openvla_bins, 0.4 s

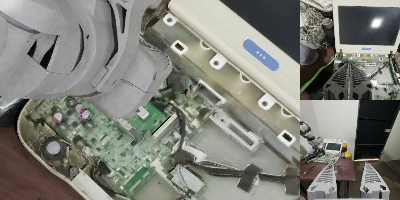R 46 354 494, 57 -57 59, 80 54 -26, 119. L 5 -36 838, 31 1 95, 75 61 -25, 0. Camera 804, -1 -38 -93

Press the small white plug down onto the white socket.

128 128 128 128 128 128 252 128 129 130 130 128 130 0
